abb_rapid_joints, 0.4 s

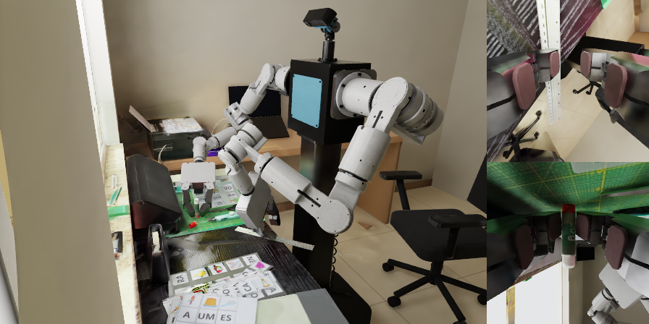R joints -78 48 58 -84 112 52 91, 503 -99 25, 24 87 -42, -96 28 3, 24. L joints -120 -83 137 -102 -69 112 -25, 260 125 27, -49 -32 -81, -58 -57 58, 44. Camera 752 1148 711, -32 -88 -34, -94 34 0
T_ROB_R: MoveAbsJ [-78.2,47.8,57.7,-84.5,112.5,51.9,91.1], vmax, fine, tool0;
T_ROB_R: g_MoveTo 23.9;
T_ROB_L: MoveAbsJ [-120.1,-82.9,136.8,-101.7,-68.8,111.6,-25.0], vmax, fine, tool0;
T_ROB_L: g_MoveTo 44.2;

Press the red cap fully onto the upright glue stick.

T_ROB_R: MoveAbsJ [-75.7,43.8,58.3,-87.8,114.0,55.1,94.7], vmax, fine, tool0;
T_ROB_R: g_MoveTo 23.6;
T_ROB_L: MoveAbsJ [-124.4,-84.1,136.1,-103.1,-71.4,113.9,-24.9], vmax, fine, tool0;
